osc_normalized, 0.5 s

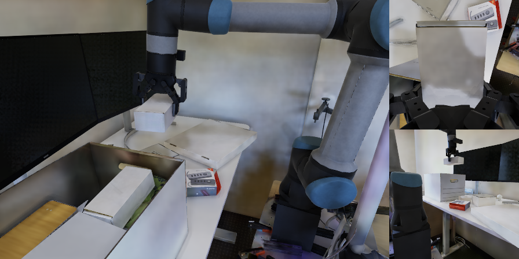R 403 283 369, 10 3 -99, -96 -28 -10, 76. Camera 47 796 588, 40 -82 -41, -90 -44 0

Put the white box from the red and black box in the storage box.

[0.208, 0.727, -0.006, 0.000, 0.018, -0.210, -0.78]
